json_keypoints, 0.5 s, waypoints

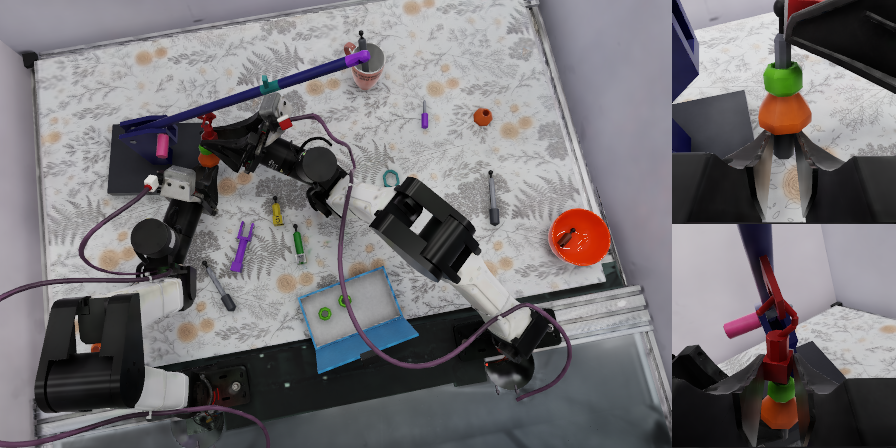R 441 176 163, 46 81 36, 88 -36 -31, 23. L 415 205 88, 91 -41 -8, -42 -91 0, 18. Camera 116 9 883, 18 -3 -98, -18 -98 0
{"right": {"points": [385.3, 78.6, 118.9, 422.1, 183.4, 169.1, 459.7, 167.8, 155.9]}, "left": {"points": [306.0, 255.1, 97.3, 406.9, 188.2, 87.6, 422.6, 222.4, 87.7]}}

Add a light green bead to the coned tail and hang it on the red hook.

{"right": {"points": [385.6, 78.7, 118.9, 432.3, 179.4, 165.5, 449.8, 172.2, 159.3]}, "left": {"points": [302.4, 252.5, 95.1, 407.5, 194.7, 84.7, 415.6, 213.0, 84.6]}}
